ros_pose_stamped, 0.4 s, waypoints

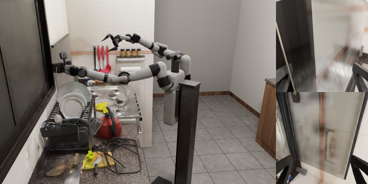R 569 162 539, 67 57 -47, 34 33 88, 89. L 697 527 438, 97 -23 6, -23 -97 0, 90. Base. Camera -806 1607 870, 56 -76 -34, -81 -59 0
right_pose: {position: {x: 0.5694, y: 0.1621, z: 0.5393}, orientation: {x: 0.349, y: 0.783, z: 0.464, w: 0.224}}
right_gripper: {position: 0.0890}
left_pose: {position: {x: 0.6968, y: 0.5270, z: 0.4379}, orientation: {x: 0.681, y: -0.082, z: 0.723, w: 0.084}}
left_gripper: {position: 0.0900}
base: {forward: 0.0000, left: 0.0000, turn_left: 0.000}

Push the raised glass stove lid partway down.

right_pose: {position: {x: 0.5693, y: 0.1617, z: 0.5383}, orientation: {x: 0.350, y: 0.782, z: 0.464, w: 0.224}}
left_pose: {position: {x: 0.6923, y: 0.5162, z: 0.4379}, orientation: {x: 0.676, y: -0.107, z: 0.721, w: 0.110}}
left_gripper: {position: 0.0890}
